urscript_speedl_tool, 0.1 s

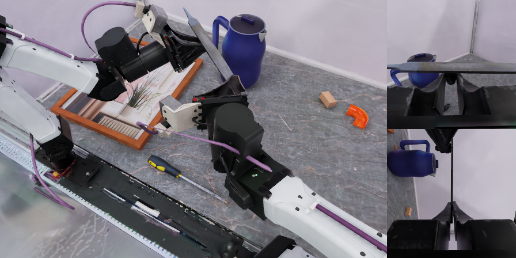R 77 414 451, -9 -1 100, 0 -100 -1, 4. L 20 429 601, 88 -30 36, 38 0 -93, 18. Camera 716, 0 78 62, 100 0 0

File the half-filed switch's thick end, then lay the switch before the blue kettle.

speedl(in_tool([0.000, 0.000, 0.000, 0.00, 0.00, 0.00]), a=5) # right
rq_move(255) # right
speedl(in_tool([-0.024, 0.001, -0.005, 0.00, -0.05, 0.02]), a=5) # left
rq_move(255) # left
